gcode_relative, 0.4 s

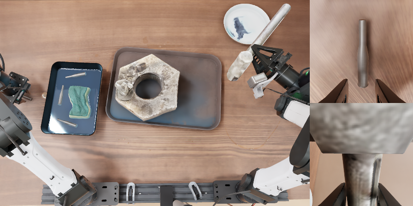R 404 -265 218, 71 70 1, -1 0 100, 31. L 333 494 31, -1 -4 -100, 92 -40 1, 29. Camera 28 40 913, 30 -1 -95, -2 -100 1

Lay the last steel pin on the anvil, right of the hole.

T1 G91 G1 X0.0 Y0.0 Z0.0 A0.0 B0.0 C0.0 S0.0
T2 G91 G1 X0.0 Y0.6 Z-9.5 A-0.4 B0.9 C-0.2 S29.8
